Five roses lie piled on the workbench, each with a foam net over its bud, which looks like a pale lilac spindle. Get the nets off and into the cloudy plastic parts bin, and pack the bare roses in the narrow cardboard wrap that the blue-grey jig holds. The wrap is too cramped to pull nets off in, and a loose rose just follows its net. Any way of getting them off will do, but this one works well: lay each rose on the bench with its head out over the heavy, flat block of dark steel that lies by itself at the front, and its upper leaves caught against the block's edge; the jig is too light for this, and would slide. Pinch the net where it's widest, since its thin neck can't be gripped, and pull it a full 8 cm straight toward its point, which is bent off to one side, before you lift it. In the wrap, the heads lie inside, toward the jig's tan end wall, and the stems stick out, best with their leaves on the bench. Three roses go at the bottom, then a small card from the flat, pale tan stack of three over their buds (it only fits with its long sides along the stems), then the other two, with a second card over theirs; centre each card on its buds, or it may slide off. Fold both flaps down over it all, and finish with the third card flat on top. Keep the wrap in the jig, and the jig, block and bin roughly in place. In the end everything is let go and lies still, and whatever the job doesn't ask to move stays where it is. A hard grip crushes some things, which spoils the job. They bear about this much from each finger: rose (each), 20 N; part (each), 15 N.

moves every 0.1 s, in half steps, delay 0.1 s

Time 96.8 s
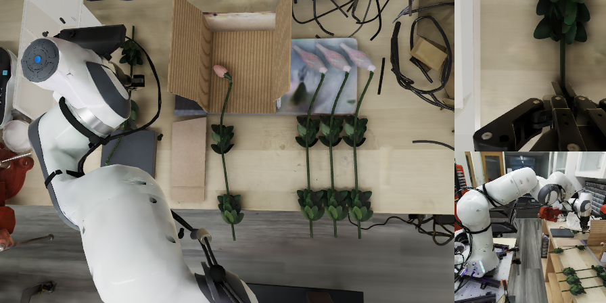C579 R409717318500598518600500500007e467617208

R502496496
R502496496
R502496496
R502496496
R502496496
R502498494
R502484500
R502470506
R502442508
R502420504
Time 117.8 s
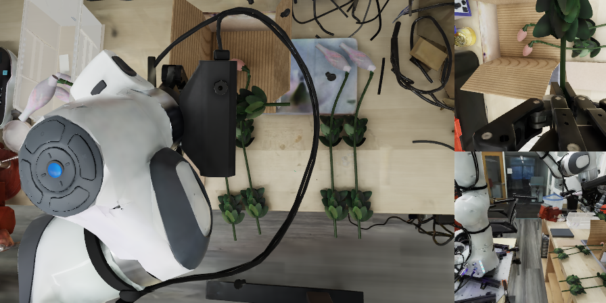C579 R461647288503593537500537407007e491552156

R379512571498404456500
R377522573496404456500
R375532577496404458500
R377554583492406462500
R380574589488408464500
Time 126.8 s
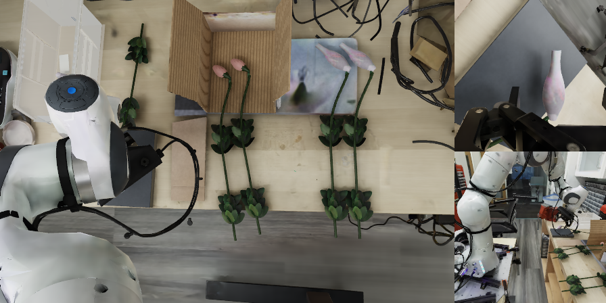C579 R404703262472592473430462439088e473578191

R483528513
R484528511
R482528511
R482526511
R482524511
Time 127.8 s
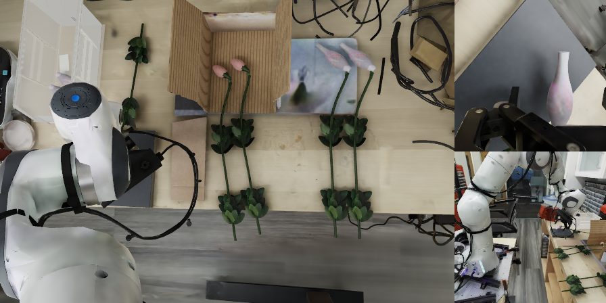C579 R403708261473592474430462439088e471581192

R489510513502502504460
R489510513502502504460
R488508509502500502460
R490506506500500502460
R494502504500500502463
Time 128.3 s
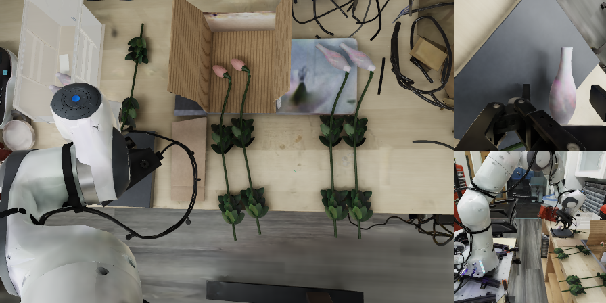C579 R402709262472593475430462439062e471582193

R498500502500500502472
R500498500500500502482
R502498498500500500491
R502498498
R504498498
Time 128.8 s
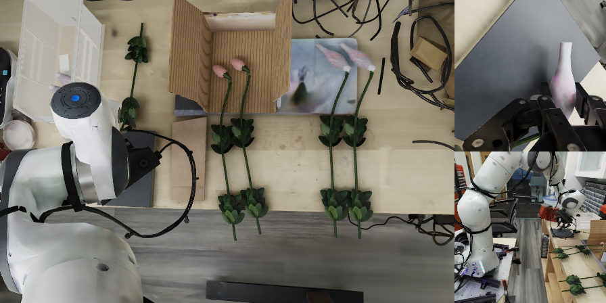C579 R401709263471592475430462439029e471583194

R504498498
R504498498
R502498498
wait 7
R502498498
R502498498
R504498498
R504498498
R502498498
R502498498
R504498498
R504498498
hold
hold
hold
R502500500500500500540
R502502500500500500540
R502502500500500500540
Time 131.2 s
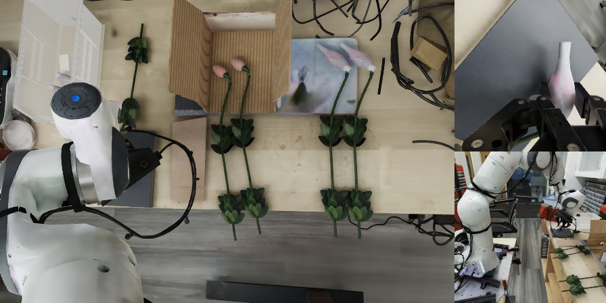C579 R401709263471592475430462439040e471582193

R500502502500500500540
R500500502500500500539
R500500502500500500530
R500500502500500500521
R500500502500500500512
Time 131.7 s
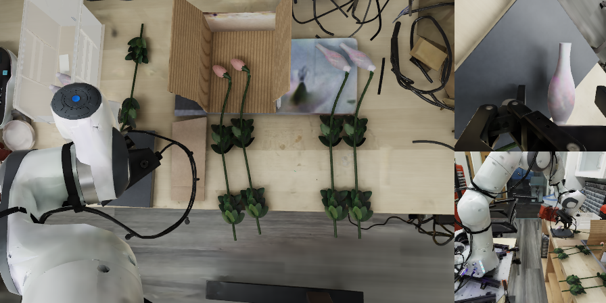C579 R401709263472592475430462439081e471582193

hold
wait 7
R500500500
R502500498
R502500498500500500460
R502500498500500500460
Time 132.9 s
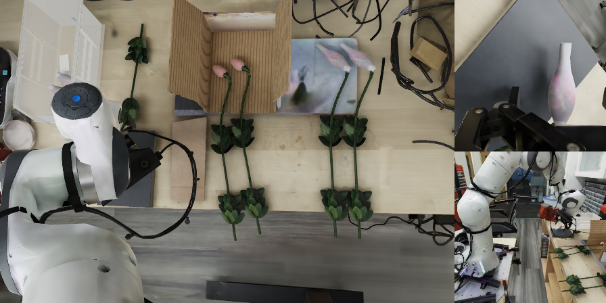C579 R401709263472592475430462439088e471582193

R502500498500500500460
R502500498500500500460
R502500498500500500462
R502500498500500500472
R502500498500500500481
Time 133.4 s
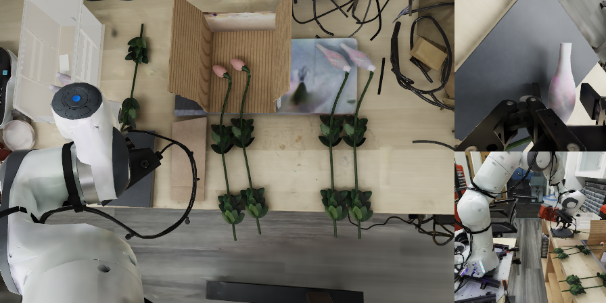C579 R401709263471592475430462439038e471582193

R502500498500500500491
hold
hold
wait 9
R511500487
R523500475
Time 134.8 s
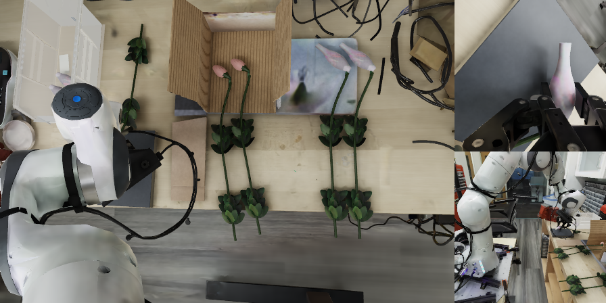C579 R402709262472592475430462439029e471582193

R532500465
R536498456
R545496440
R551496422
R541496420494498504500
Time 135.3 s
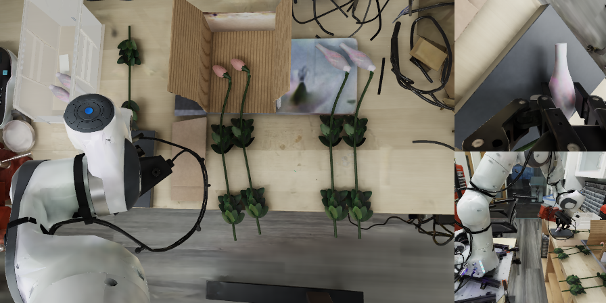C579 R408710259473593477429464439030e474578190

R546496408494498502500
R543492420
R539490436
R526484455502500506500
R515480473502500506500
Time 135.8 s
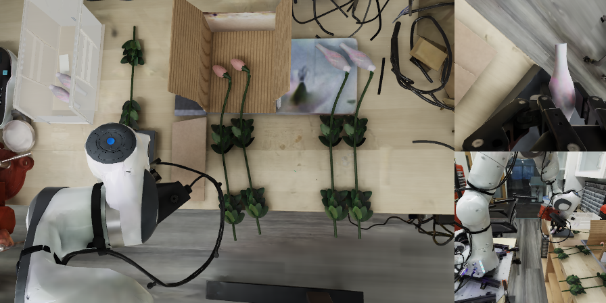C579 R418710244474593474430463439030e477570184

R503452488502500506500
R496426496502500506500
R490434498500500506500
R490450494498500506500
R492474492
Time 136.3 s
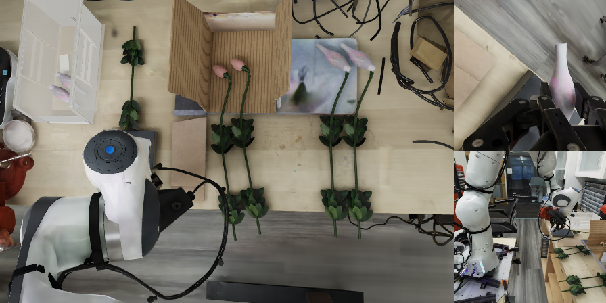C579 R420701244473593476430464438030e480565179

R492490492496502504500
R490496494496502504500
R488496497496502504500
R488494499
R492496502
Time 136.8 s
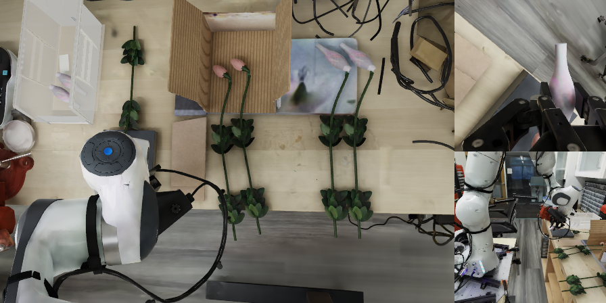C579 R420701243473593475430463439030e480564177

R494496504
R496498506
R496498506
R498500504
hold
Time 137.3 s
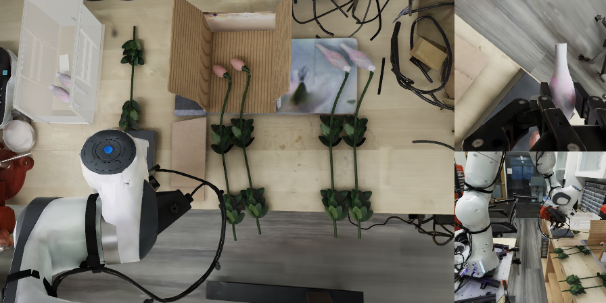C579 R419700243472592475430462439030e480564177

hold
hold
hold
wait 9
R483476515504500500500
R465454528508500500500
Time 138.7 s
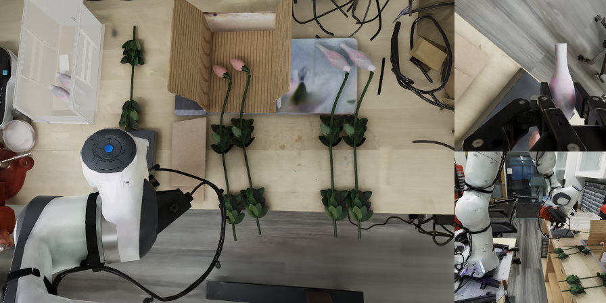C579 R419700243471592475431462439030e480564178

R432436553516498499500
R409428568522498495500
R391426583528498493500
R382430591530500491500
R380438603532500491500
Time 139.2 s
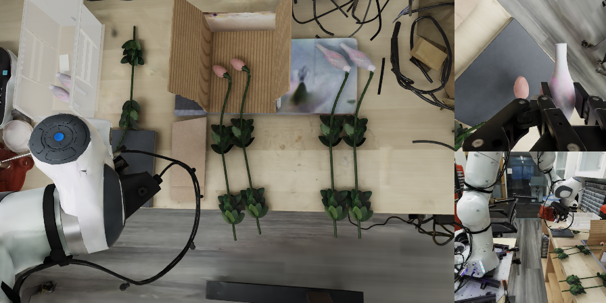C579 R403686255470594486433469432030e476566178

R381446615532502491500
R383454625534502489500
R384458631536502488500
R386464641538500488500
R388468647538500488500
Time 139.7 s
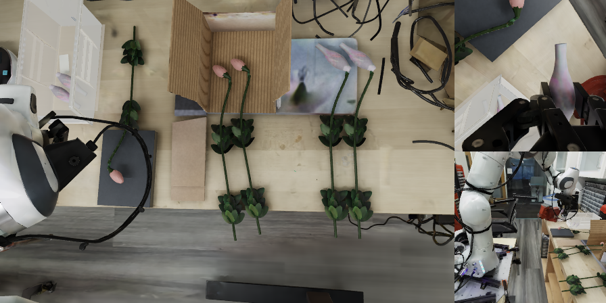C579 R382674275473596504434485426030e467574182

R407482662540498488500
R421496672541496486500
R443530669545492482500
R457560660549490480500
R466582630547486480500
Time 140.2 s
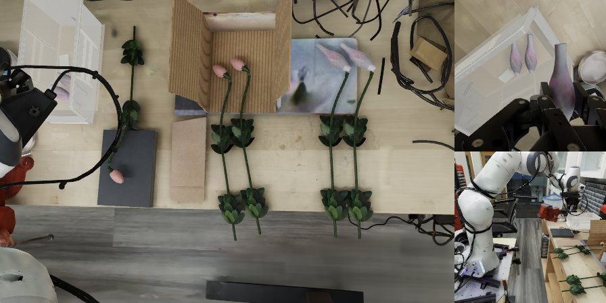C579 R372675302479594526438507422030e457591191

R466588604545484480500
R469582575539484482500
R471568559535484484500
R474560545530486489500
R478556537524488491500
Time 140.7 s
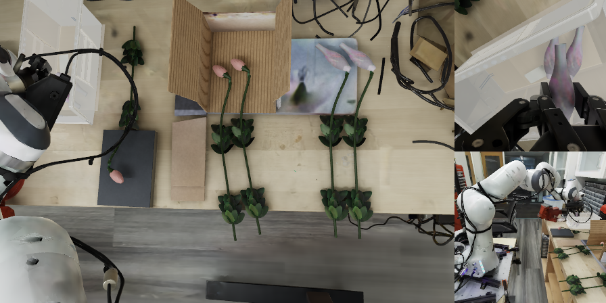C579 R371692314486591540445526421030e451609196

R481556529520492493500
R481558525518492495500
R481554521516494495500
R479552517514494497500
R477528515512496497500
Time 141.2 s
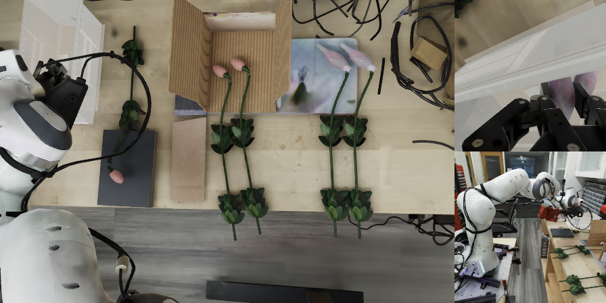C579 R371706318487589544447531421030e449620198

R475508513512496499500
R476490511512496499500
R478484509512496499500
R480482509512496499500
R480484507510496498500
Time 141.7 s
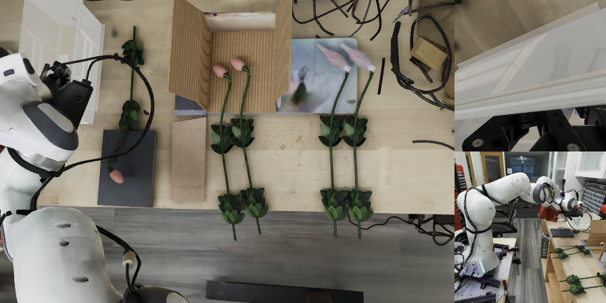C579 R371710319487588545448532421030e449625198

R482490503508498498500
R488496501
R494500500
hold
R502500504
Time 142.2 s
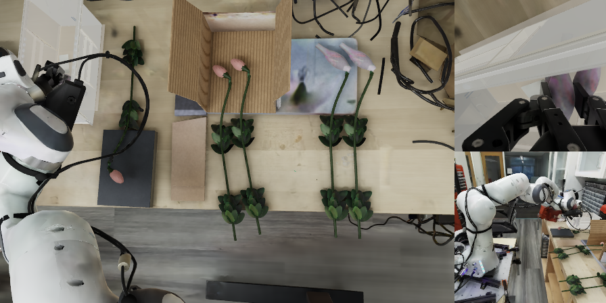C579 R368708319487587548450536421030e448626197

hold
hold
hold
hold
hold
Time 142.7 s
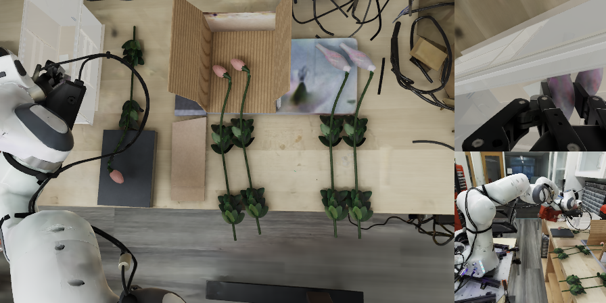C579 R368708320487586549449536422030e448626198

R502502498500500500509
R502502498500500500509
R502502498500500500508
hold
hold
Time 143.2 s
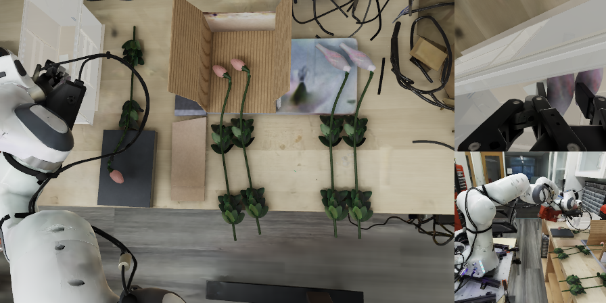C579 R368708320487586549449536422039e448626198

hold
hold
hold
hold
hold
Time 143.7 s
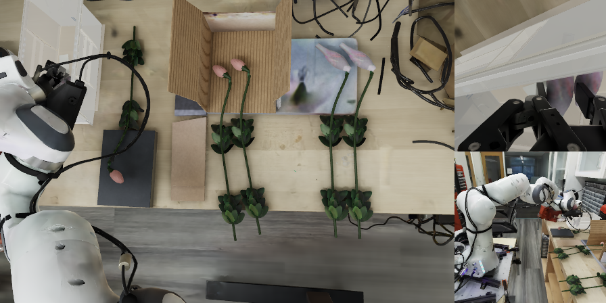C579 R368708320487586549449536422039e448626197

R506466490
R507434482498498498500
R511398476496488492500
R515370469493478484500
R521362467489452470500
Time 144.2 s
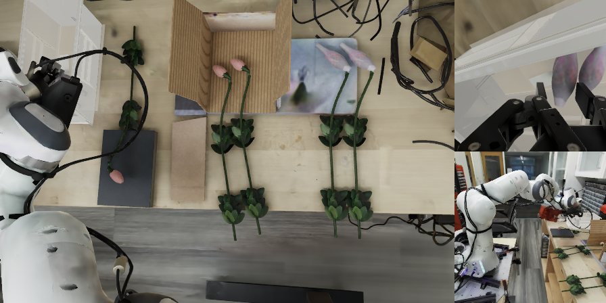C579 R369698320486585550452539421039e449618197

R529364465482432459500
R543382470480416455500
R555396476482408453500
R567424483484402457491
R573446483484398459491
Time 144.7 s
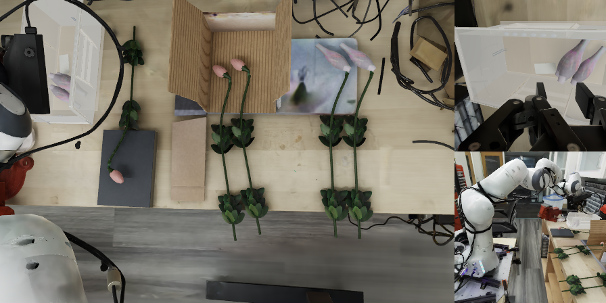C579 R375678317490592539497539408038e454605197

R581472482484396463492
R587490480484394465500
R593510478485392469500
R597524474485392471500
R593542470485392475500
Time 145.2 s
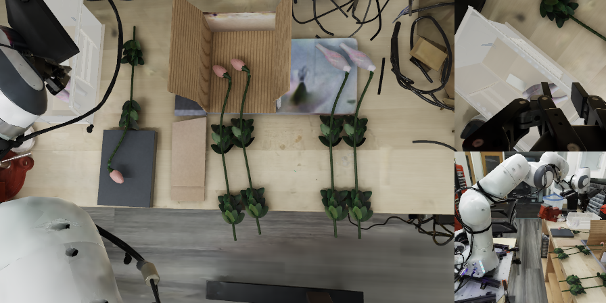C579 R394675317492596525565524428029e464600200

R589552468485392477500
R575560469485400481500
R563562469485408485500
R545560474487420489500
R531560479488430493500
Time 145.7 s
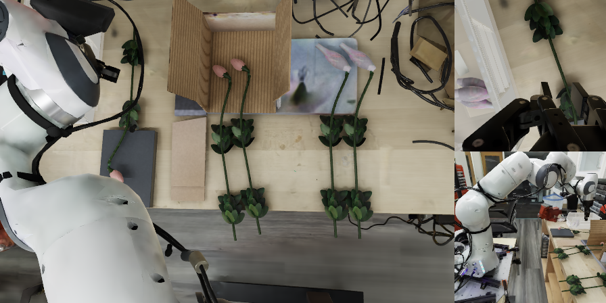C579 R409687315494599516595510471029e472598203

R515560485490448496500
R506560492492462498500
R498542494494476502500
R492522498496484504500
R488504503496490506500
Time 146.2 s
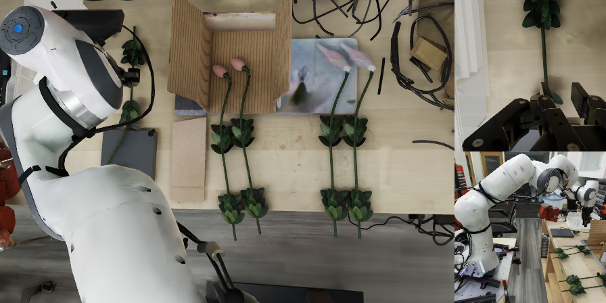C579 R413698313496599510600504495029e474601206

R488496505498492506500
R488494507498492506500
R490494506498492506500
R492496506498494504500
R494500504
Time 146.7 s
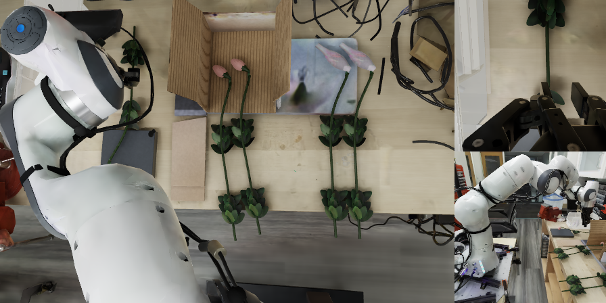C579 R412697313494599510600506499029e474602206

R494502500
R496504496
R498502496
R498500496
R500498496
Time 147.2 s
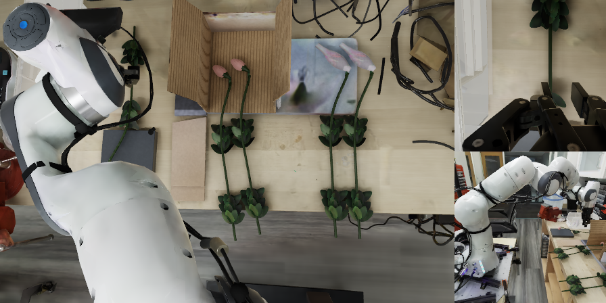C579 R412698314493599509600507499029e474604206

R498498496
R498498496
R498498496
hold
hold
hold
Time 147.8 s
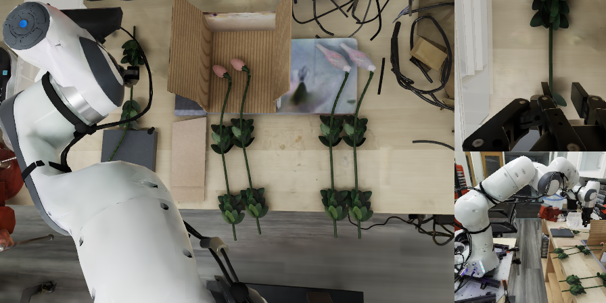C579 R412698313493599508600507499029e474604207

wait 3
R504498500
R500524508
R497550514
R493576518
R489594522
R487600525
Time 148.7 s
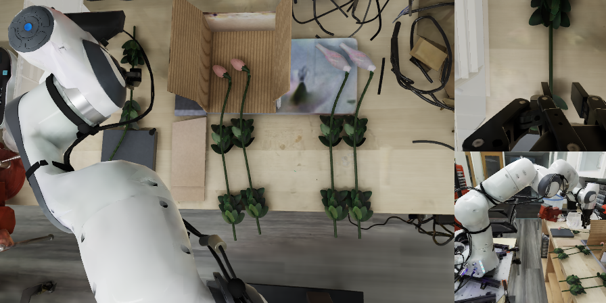C579 R412703313494600507600506499029e473607207

R485598529
R487570529504500504500
R489542528506500504500
R491518526506500504500
R493506522506500504500
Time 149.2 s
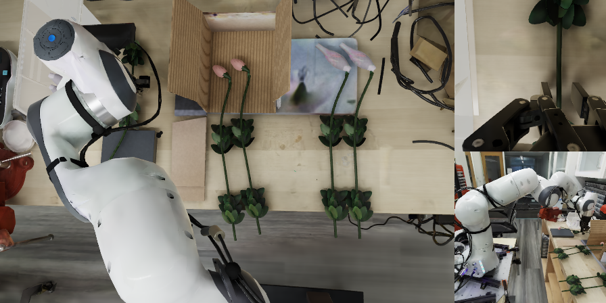C579 R411716314494600506600506499029e470618209

R493504518506500502500
R495506514
R495510512
R498510510
R500508506
